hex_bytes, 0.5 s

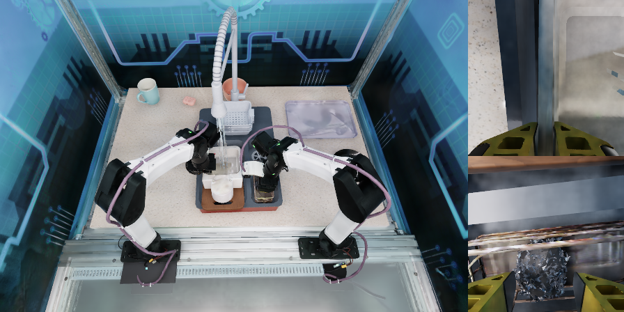R 101 880 401, -19 98 1, 7 1 100, 44. L -120 850 438, 1 99 16, 100 -1 3, 11. Camera 940, -1 86 50, 100 1 0

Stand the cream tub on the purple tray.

89C80F52265C99C84B85E8377FF6FE7978B87F9FFF
